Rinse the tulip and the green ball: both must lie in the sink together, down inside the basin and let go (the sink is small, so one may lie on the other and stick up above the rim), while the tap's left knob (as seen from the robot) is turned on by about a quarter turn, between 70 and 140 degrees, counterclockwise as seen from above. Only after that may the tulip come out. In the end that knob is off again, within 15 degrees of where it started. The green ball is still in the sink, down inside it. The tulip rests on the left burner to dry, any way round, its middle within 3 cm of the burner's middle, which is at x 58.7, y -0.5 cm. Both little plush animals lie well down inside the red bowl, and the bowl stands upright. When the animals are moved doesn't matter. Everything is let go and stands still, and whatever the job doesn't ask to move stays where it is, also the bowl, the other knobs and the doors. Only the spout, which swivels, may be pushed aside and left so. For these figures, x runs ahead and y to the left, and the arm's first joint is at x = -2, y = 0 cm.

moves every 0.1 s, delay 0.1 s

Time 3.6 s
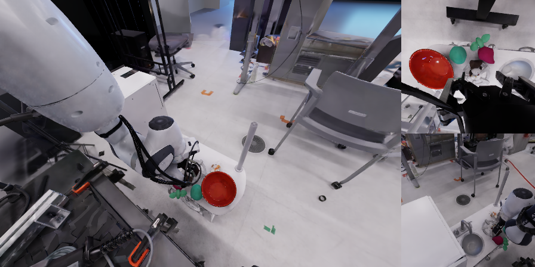C550 R473654321507600500410506544087e434492279

R504501501
R502502500
hold
hold
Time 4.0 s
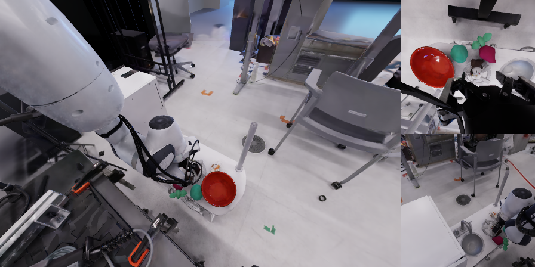C550 R474654321508600500410508543087e434493279

hold
hold
hold
hold
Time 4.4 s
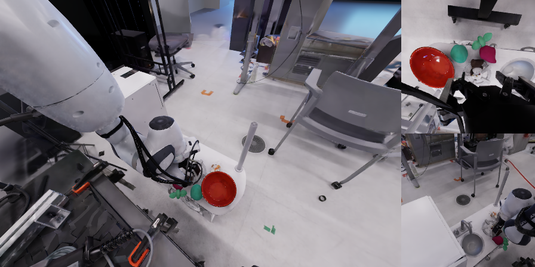C550 R474654321508600500410508543087e434493279

R501509500500500500488
R502519500500500501488
R503527500500500501491
R504530500
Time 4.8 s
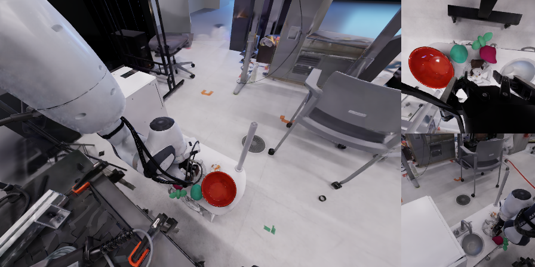C550 R474656321508600500410508543075e434495279

R505529501
R505523502
R505518502
R504514502
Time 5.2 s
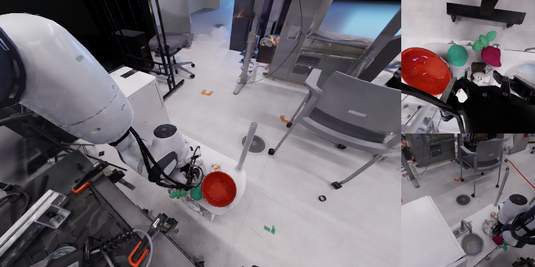C550 R475664321509600499410508542075e434503279

R504512502499500501500
R503512501
R503512501
R502512500
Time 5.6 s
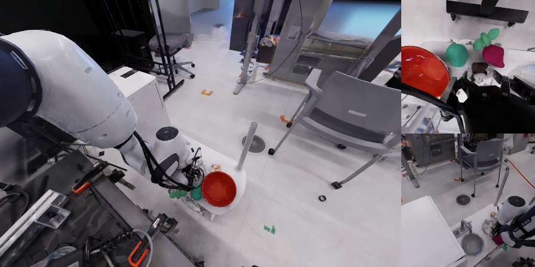C550 R476667321509600500410508542075e434506279

R502510500
R502507499
R502504499
R501502499
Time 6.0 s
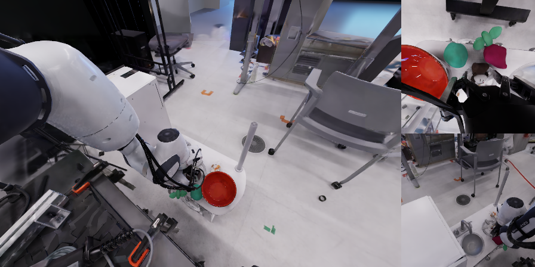C550 R476669322509600500410508542075e434509279

hold
hold
hold
hold
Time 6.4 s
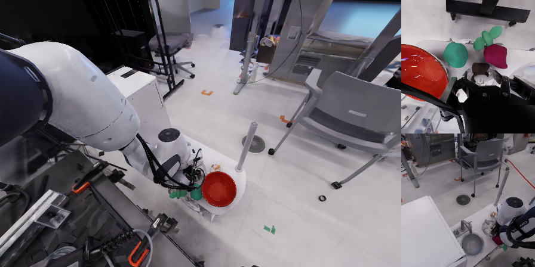C550 R476670322509600499410508542075e434509279

hold
hold
hold
R498500501
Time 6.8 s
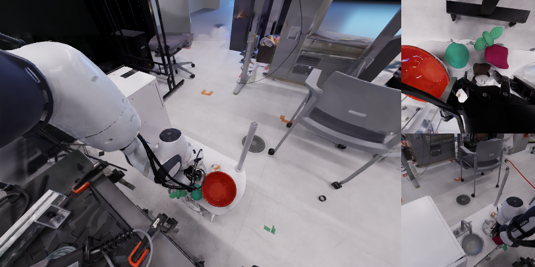C550 R477670321508600498410508543075e435509278

hold
hold
hold
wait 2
R500500500500500500460
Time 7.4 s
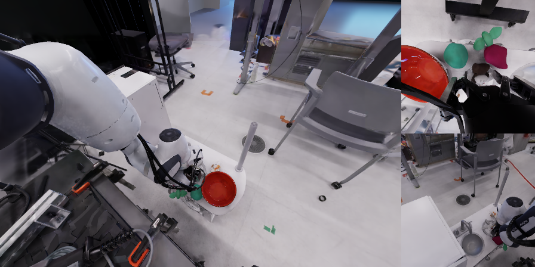C550 R476670321508600499410508543075e435509278

R500500500500500500460
R500500500500500500460
R500500500500500500460
R500500500500500500460
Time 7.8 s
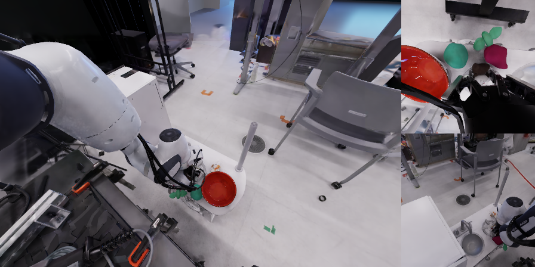C550 R476670321508600499410507543047e435509278

R500500500500500500460
R500500500500500500464
R500500500500500500467
R500500500500500500467
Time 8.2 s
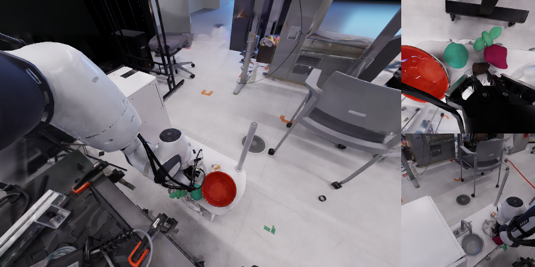C550 R476670321508600499410507543033e435509278

R500500500500500500467
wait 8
R502486499500502500490
R504473498500504499490
R513454494499509499490
R519438488498512498490
R529436477496518498490
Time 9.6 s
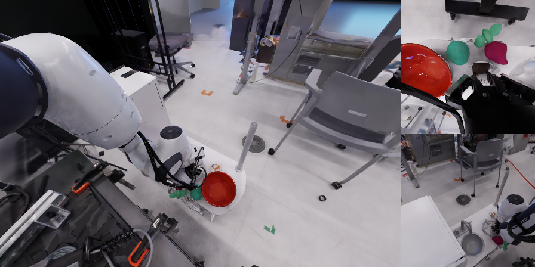C550 R479665323509600500411508546032e435506278

R535439468495523498490
R536455463495524499490
R534470463495523499490
R532481465496521499490
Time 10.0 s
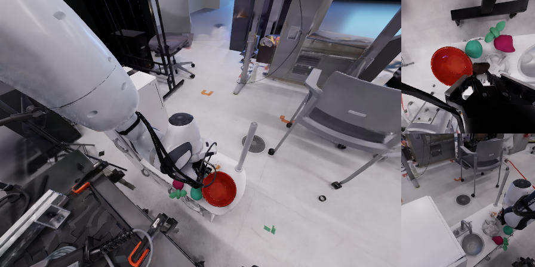C550 R492651317511599494422512561032e437495277

R531495468496520499490
R531504471497520499490
R530509478497519498490
R528521482498515498490
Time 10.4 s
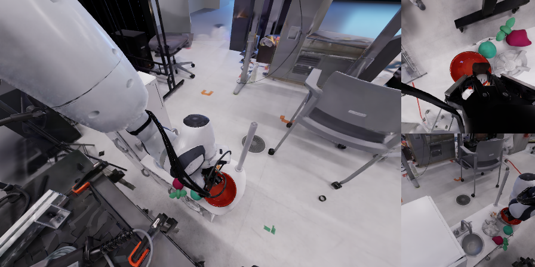C550 R502649306510599487434516574032e440494275

R524529486499511498490
R520533490499508499490
R518531492500507499490
R515523496500506499490
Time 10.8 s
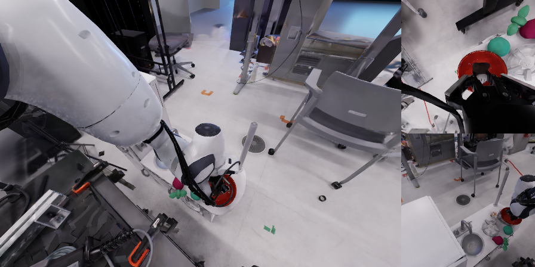C550 R509656300509598484442518579032e442501273

R512518499500505499490
R510515501500504499490
R508513502500504499490
R507512501500504499490
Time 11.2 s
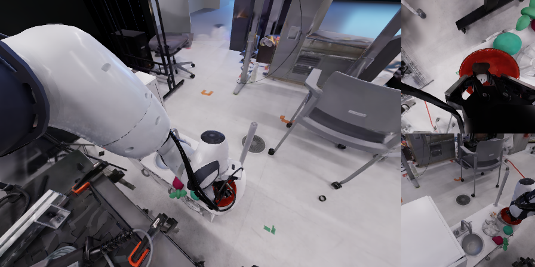C550 R511661299509598483444519581032e444508272

R507511500500504499490
R507511500500504499490
R506510500501504499490
R506509500501503499490
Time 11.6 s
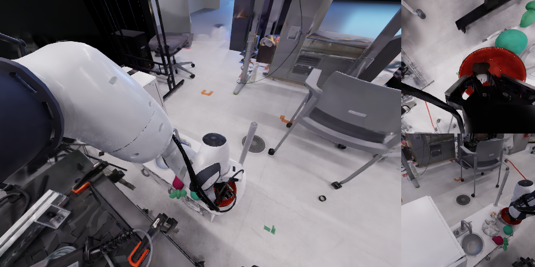C550 R513665298509598483445519581032e444511271

R505506501501503499490
R504504501
R503502502
R502502502
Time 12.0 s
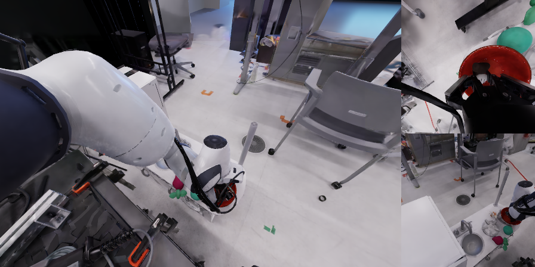C550 R513666298509598483445519582032e444513271

R502502502
R502502502
R502501501
R501501501
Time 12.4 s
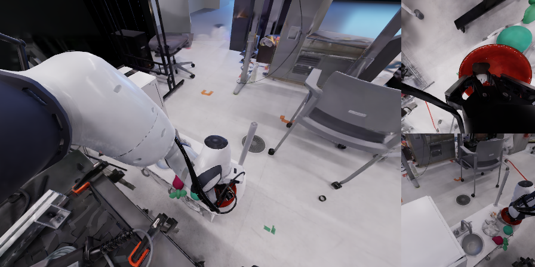C550 R514666298509598484447519583032e444514271

hold
hold
hold
hold
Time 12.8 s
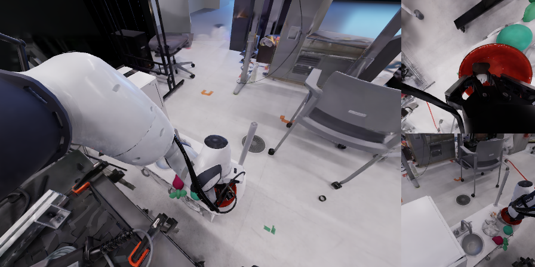C550 R514666298510598483448519583032e444514271

hold
hold
R500501500500500500523
R500501500500500500523
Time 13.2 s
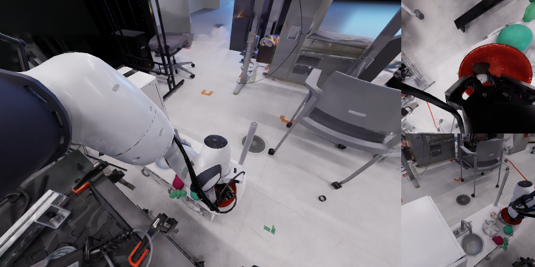C550 R514666298510598483448519583032e444514271

R500501500500500500523
R500500500500500500515
R499486503500497501506
R499473507501493501500
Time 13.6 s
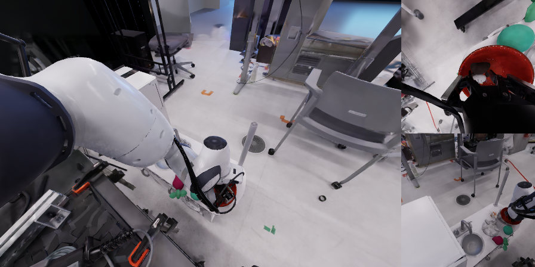C550 R514667298510598483447519583055e443515271

R497460515502489501500
R493450520502487502500
R489451523502483502500
R486455523502479502500
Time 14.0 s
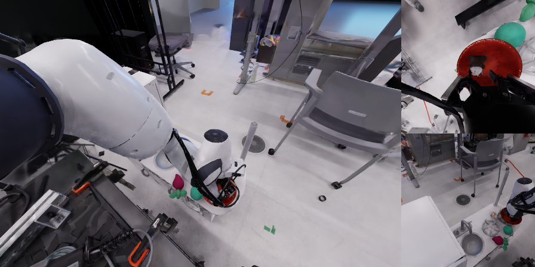C550 R515661304511598486440518578055e443511272

R484462524502476502500
R484467525502474502500
R485471528502473502500
R487473531502473502500
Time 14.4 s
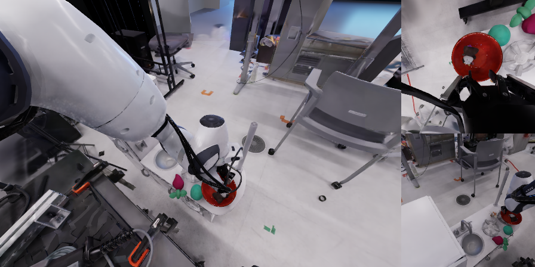C550 R513652313512599490424516563055e443503273

R489478531503473502500
R491481531503473502500
R494488528503473502500
R497493526504474501500
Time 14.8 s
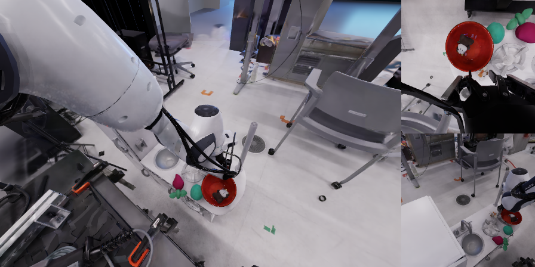C550 R509649323512599495410513542055e443501273

R498504522504479502500
R499512518504484502500
R500518515503488502500
R501516511502491501500
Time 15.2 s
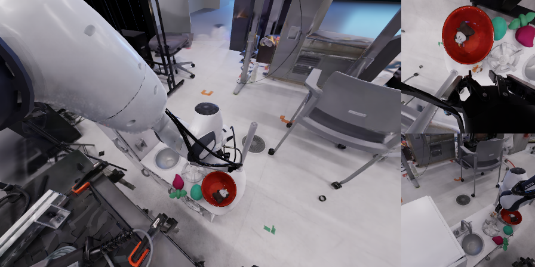C550 R508650329510600500404509525055e445503271

R502515508502493500500
R502512507501494500500
R502509506501494500500
R503508505501495501500
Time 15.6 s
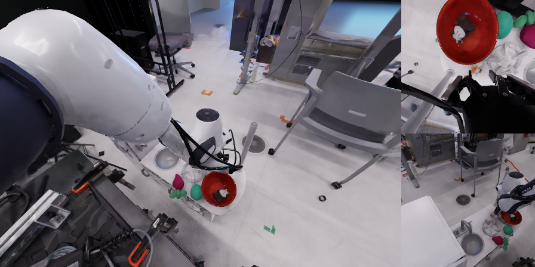C550 R507656330509600502403508521055e446509270

R503507504501495501500
R503506503501495501500
R502506503501495501500
R501504503500496501500
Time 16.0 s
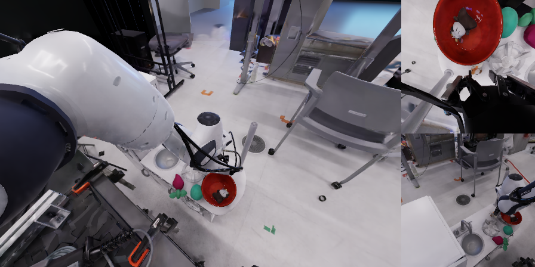C550 R507659331508600503402507519055e446513269

R501501503500496500500
R501498504500496500500
R501496504500497500500
R501496503500497500500
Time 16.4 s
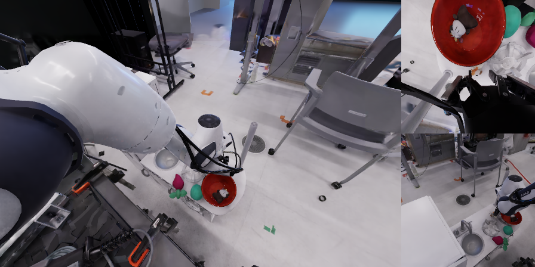C550 R507660331508600504402507518055e446515269

R501496502500497500500
R501496501
R500497500
R500497500
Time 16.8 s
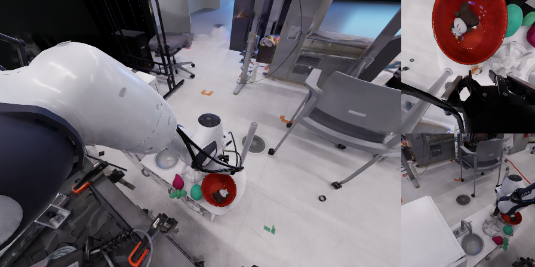C550 R508660332508600504402507516055e447515268

R499498500
R499498500
R499498500
R499498500
R499498499
R499498499
R499498499
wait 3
R499500499
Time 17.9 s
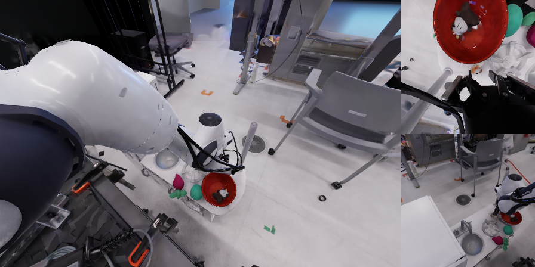C550 R508659332508600504401507516055e447515268

R498500499
R500510499499500499515
R501520500499500498515
R504528501499500497512
R507533503500500495500
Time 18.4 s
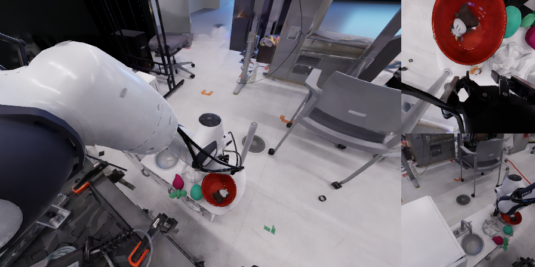C550 R507661331507600503401506515068e447516268

R509534505500500495500
R510529506501500495500
R510525508501501495500
R510521508501501495500
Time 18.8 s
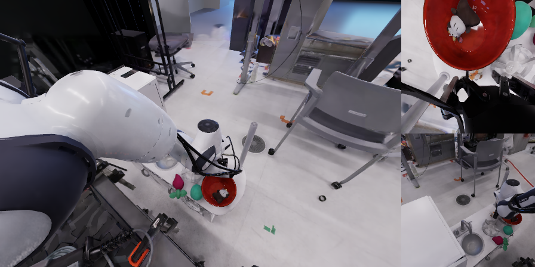C550 R507667330508600502401508514070e445522267

R510519508501501495500
R509519507501502495500
R508519506501502495500
R507519506501502496500
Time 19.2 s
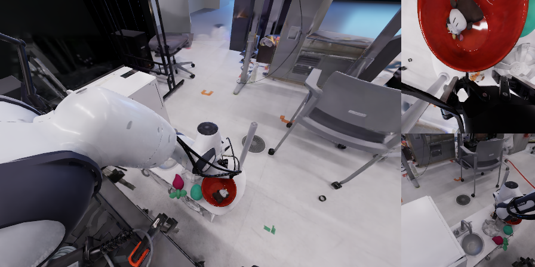C550 R508671331510599502401510514070e444528266

R507517506501501496500
R506513506501501496500
R506510505501502496500
R506508505500502497500
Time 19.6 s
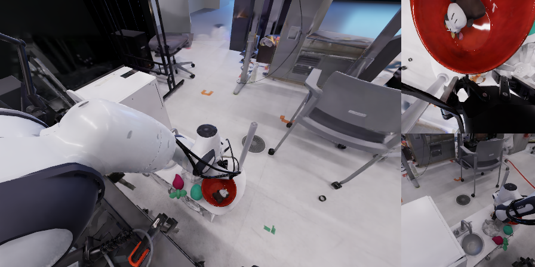C550 R509673331511599503401511513070e443532265

R505507504500502497500
R505507504500502497500
R505506505501501497500
R506503507502501498500
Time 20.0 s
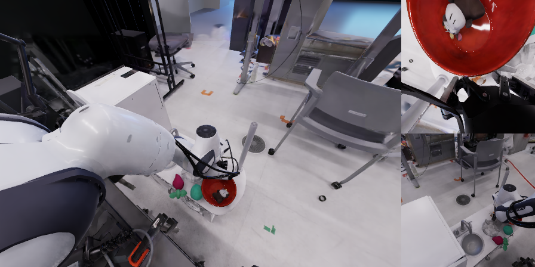C550 R508675331512599501402512514070e442534265

R506500507
R502501503
R497506498
R493510493
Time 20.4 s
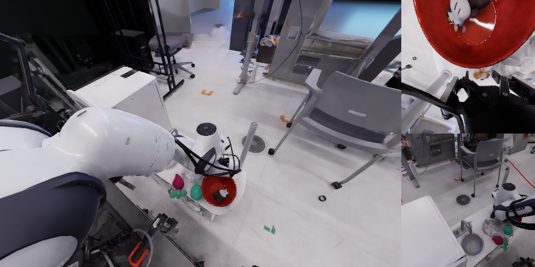C550 R512672334515599504402514515070e442536264

R492512491
R492511491
R493509493
R495507495
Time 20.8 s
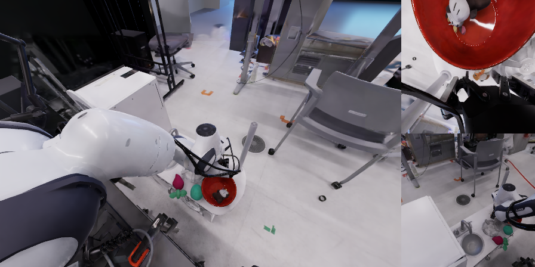C550 R511674334515599504402514515070e441536264

R496505496
R497504497
R498502498
hold
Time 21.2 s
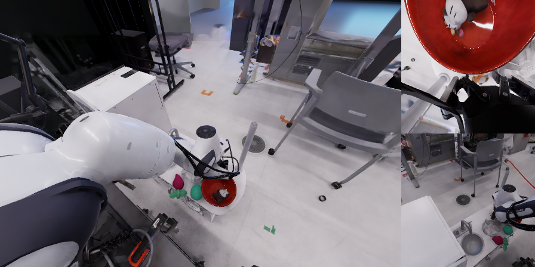C550 R510675332514599503402513516070e442537263

hold
R500498501
R501498502
R502497502
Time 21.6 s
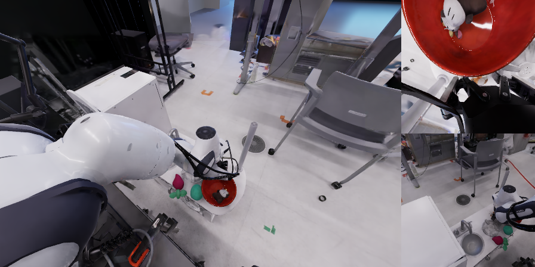C550 R509676332513599503402513516070e441537263

R503496503
R503496503
R503496503
R503496503500500500460
R503496503500500500460
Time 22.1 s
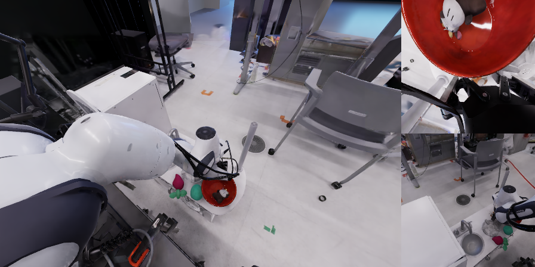C550 R509676331513599503402512516068e442537263

R503495503501499499460
R500500500500500500460
R500500500500500500460
R503496498500500499463
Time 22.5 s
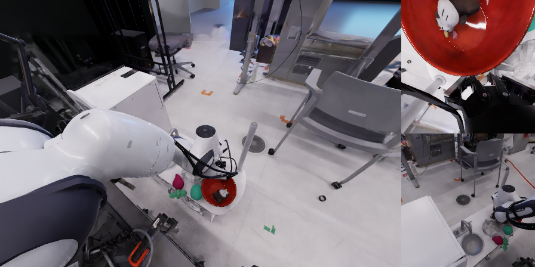C550 R506676332510599502402510516033e442536264

R506497498500500498471
R506497498501500498471e502495501
R505484502500498498471
R504472505500497498490
R502452510500495499490
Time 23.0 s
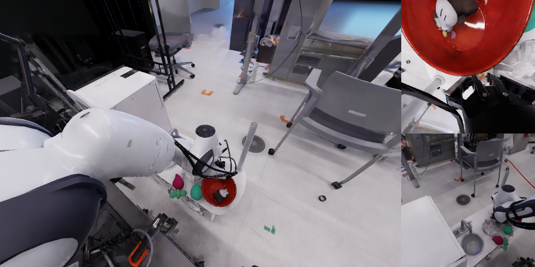C550 R506676332510600502402509515029e442534265

R503431517500493499490
R506413511500490500490
R506423508501492500490
R505420496500490501490
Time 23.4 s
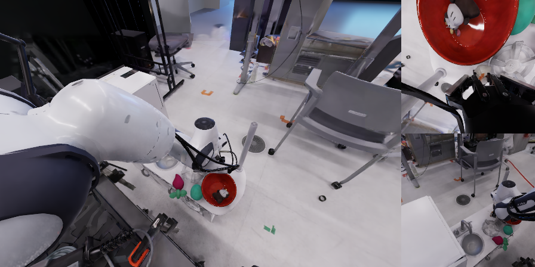C550 R506666334509600501401509508029e445523267

R506436479501489501490
R508447465501488501490
R510456457502488501490
R510469455502488501490
